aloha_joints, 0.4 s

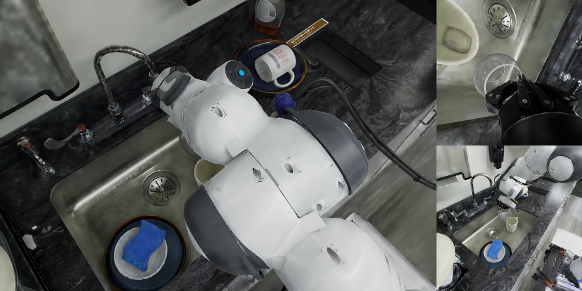R joints 13 40 -25 -106 73 152 -3, 695 -113 -12, 43 18 -88, 81 35 47, 5. Camera 173 177 855, 40 -31 -86, -62 -79 0
[0.230, 0.694, -0.439, -1.859, 1.283, 2.649, -0.052, 0.06]

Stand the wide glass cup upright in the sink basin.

[0.169, 0.806, -0.376, -1.776, 1.390, 2.658, -0.152, 0.00]
